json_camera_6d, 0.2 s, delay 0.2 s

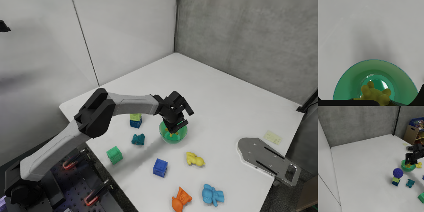R 68 115 834, 43 39 81, 38 74 -56, 55. Camera 741, 1 -73 -69
{"arm": {"position": [0.068, 0.115, 0.834], "rotation": [0.817, -0.552, -0.168, 0.384, 0.737, -0.556], "gripper": 0.055}}

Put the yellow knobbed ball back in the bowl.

{"arm": {"position": [0.070, 0.130, 0.846], "rotation": [0.812, -0.556, -0.178, 0.378, 0.733, -0.565], "gripper": 0.050}}
